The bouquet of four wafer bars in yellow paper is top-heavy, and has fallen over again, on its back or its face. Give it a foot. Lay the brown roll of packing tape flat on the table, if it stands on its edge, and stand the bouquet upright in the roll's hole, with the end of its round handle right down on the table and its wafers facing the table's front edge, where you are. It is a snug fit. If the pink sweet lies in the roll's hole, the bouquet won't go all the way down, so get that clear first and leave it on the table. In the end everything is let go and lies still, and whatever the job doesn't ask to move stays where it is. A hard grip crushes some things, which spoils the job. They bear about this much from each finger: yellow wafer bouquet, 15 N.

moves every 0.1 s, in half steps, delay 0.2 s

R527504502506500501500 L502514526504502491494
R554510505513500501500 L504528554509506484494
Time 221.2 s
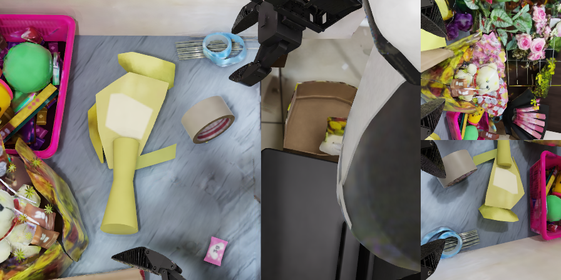C569 R507713373443582504507500600093e619660360 L457683267411530535537499593093e597654222

R578518501516500497500 L501526571511508483495e453528482
R557516498509500496500 L498516547506506489500e457516464
R556512494509500496500e555434517 L504520546504508491492
R562510501514500499500e563416525 L508530558508508488493
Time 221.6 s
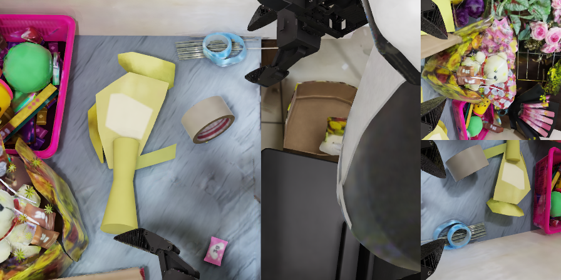C569 R516714374442581511507492599093e631649359 L458688276416537539539491592087e592657221

R579518497514498497500 L513536569509510486494e461518488
R559516497509500496500 L506522546507506492500e464510475
R560516495509500496500 L511524543505510495492
R559508499514500499500e532424524 L518532555507512492493
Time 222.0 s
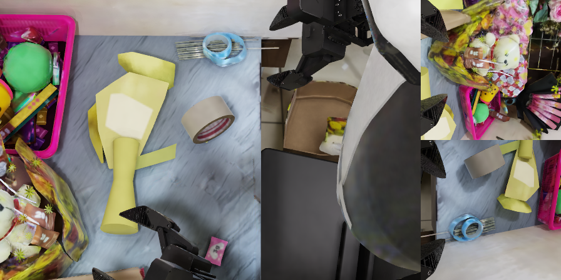C569 R526715375442579519508482598093e642634362 L459694287421542546543483589081e586661219

R583520496515500495500e529416531 L522536565507512492494
R556514494509498496500 L514522546505508495500e475506489
R558514494511498495500 L520524543505510497493e475502481
R559506499516500501500 L523530550504514499493
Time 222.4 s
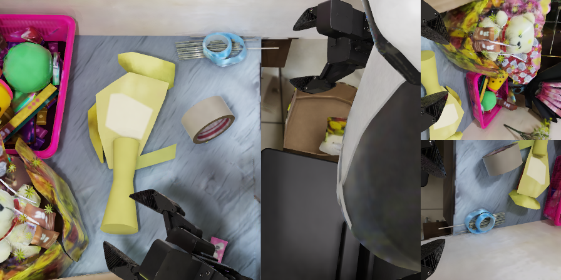C569 R535716376441576527509473596093e647622365 L462699296426543552548479585074e582662218

R581514495516500497500 L534540562503516497494
R558512494509500496500 L521524542504510499500
R556510494512500497500e503472512 L525524540502510502493
R559502499518500500500e503470512 L533530546503514503493
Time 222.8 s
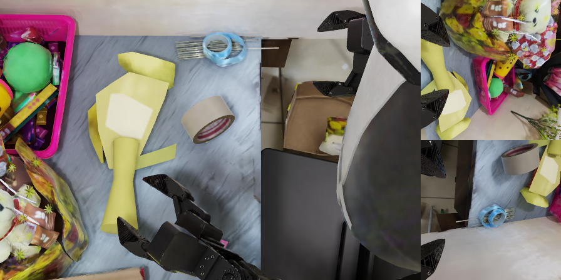C569 R548717376441573535508462592093e650612365 L467705306432543560554475580067e578663216

R578510493518498496500 L543538558503518503495e482504492
R554508492510500498500 L528528537500510502500e484502491
R554506492512500497500 L532526534499512504492
R558498496520500500500 L540528542500516508493
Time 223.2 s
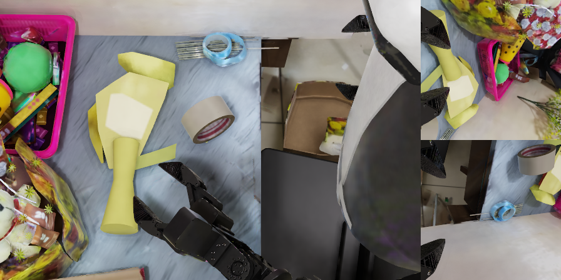C569 R559718376441568543508452587093e650606366 L473711315436540566562475575061e576664216

R576506492520500498500 L552540550500520508494
R552506493512500497500e500496502 L534528534499512504500
R523504495e498502511 L535526531497512507492
R503500497 L543526538497518513493
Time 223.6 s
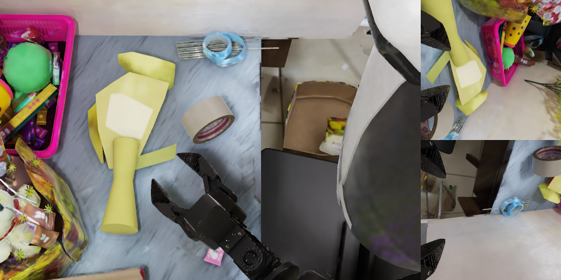C569 R570717375441562551509441581093e651604364 L480717322441537572570479568055e574664216

L554534541496520511494
L537524529498514509500
L532518524498510509492
L529516520496510509493
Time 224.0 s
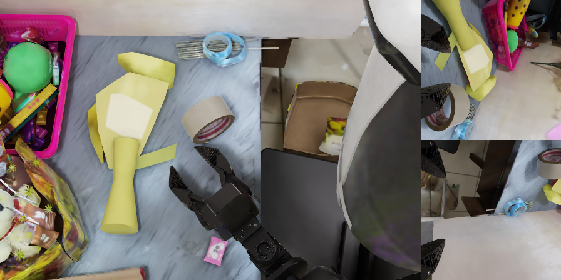C569 R572718375441562552508441580093e651604365 L488722329446535577578486561048e573665217

L529516518497510507495
L519510514499508504500
L517510511499506504500
L515506511499506504500
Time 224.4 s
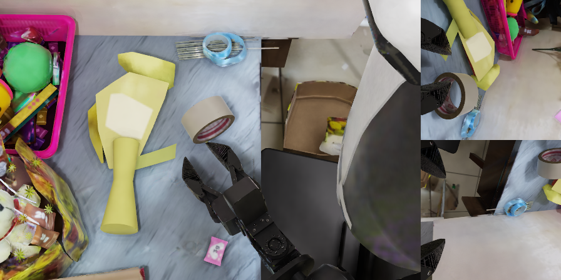C569 R572718375441562552508441580093e650604365 L493725332450533580583492556042e572666217

Re498504511 L512506510
Re498504511 L510504508498504502500
L510504508499504504500
L510504508
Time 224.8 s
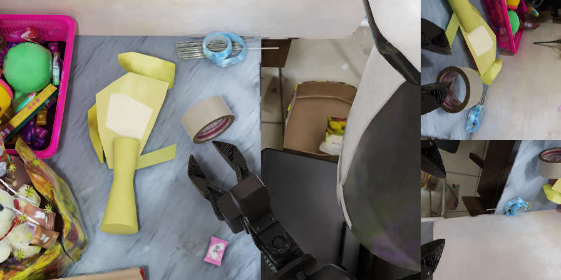C569 R572718375441562552508441580093e650604366 L496726334452533581585494553042e571666218

L510504506498502502500
L505502505
L501498504
hold
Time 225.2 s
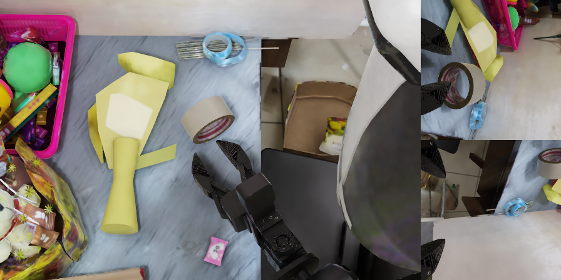C569 R572718375441562552508441580093e650604367 L497727335452533582586496551042e571666218

hold
L492502510493502497500
L485506518487502495500
L478498523485502495500
L480498523485502495500
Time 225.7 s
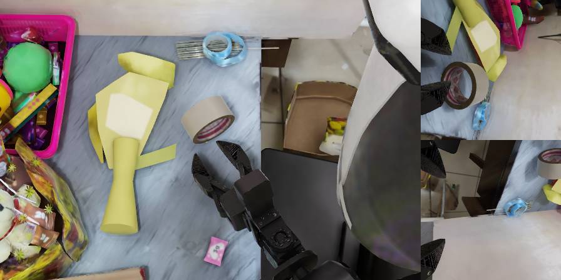C569 R572718375441562552508441580093e650604367 L497729336453537580586497551042e570667219

L481500527491502498500
L486504528
L491510523
L493510516e477506507
